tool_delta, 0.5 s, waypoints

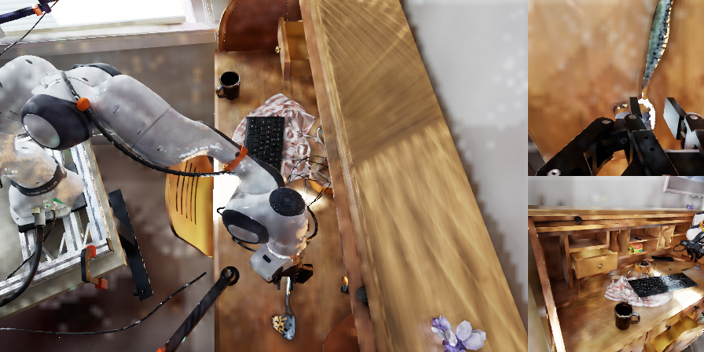R 49 925 148, 3 95 -30, 100 -4 -3, 30. Camera 1015, -1 89 45, 100 1 0

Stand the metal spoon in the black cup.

R491505528499503499502
